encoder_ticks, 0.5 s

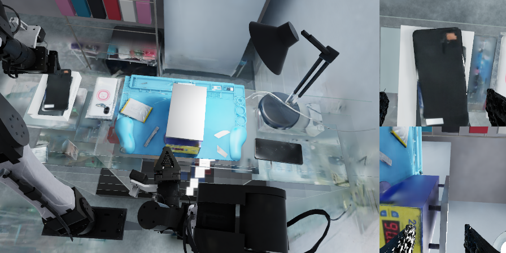R joints 86 109 20 65 78 -67, 185 26 98, 99 12 -7, 7 2 100, 45. L joints 27 111 93 -54 7 20, 402 414 134, 34 3 -94, 9 -100 0, 87. Camera -9 2 714, 42 -5 -91, 6 -100 8
3031,3288,2275,2787,2936,1289,45,2358,3307,3108,1437,2128,2278,87

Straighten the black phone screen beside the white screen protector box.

done
